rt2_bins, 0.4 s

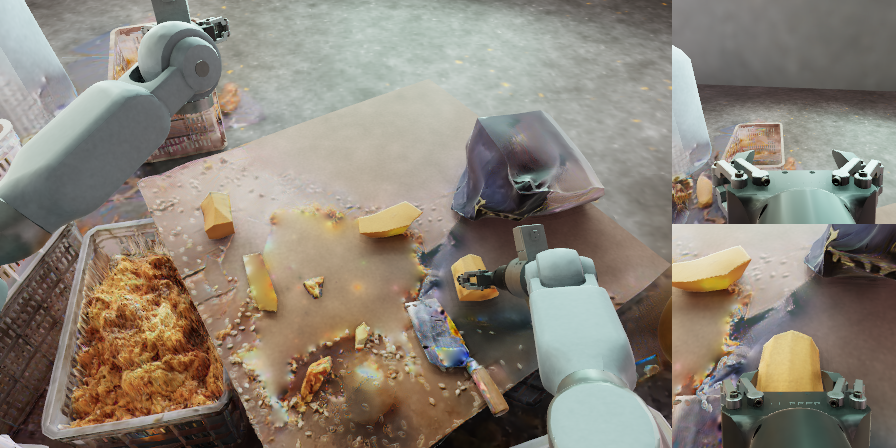R 783 -321 41, 50 26 -82, 37 -93 -7, 75. L 907 280 483, 86 41 -29, 43 -90 0, 93. Camera 187 -134 866, 63 13 -76, 20 -98 0

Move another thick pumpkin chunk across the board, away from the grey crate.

0 129 126 118 128 128 128 166 128 128 128 128 128 128 19
